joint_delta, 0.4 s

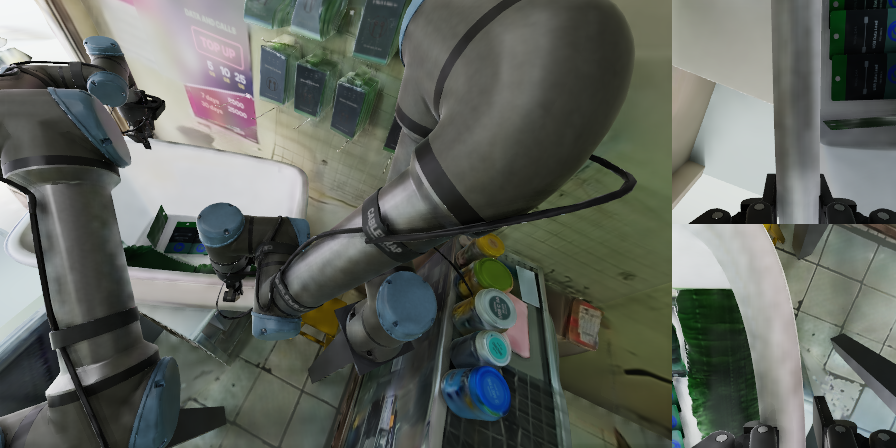R joints -16 -98 -144 -27 89 187, 228 -8 -15, 0 0 -100, -92 39 0, 25. L joints -89 -152 -44 -72 91 114, 859 196 -6, 0 0 -100, -92 38 0, 26. Camera -59 -40 663, 49 -36 -80, -37 -91 19

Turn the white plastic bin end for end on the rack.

R501491498512501500475 L500495498506500499475
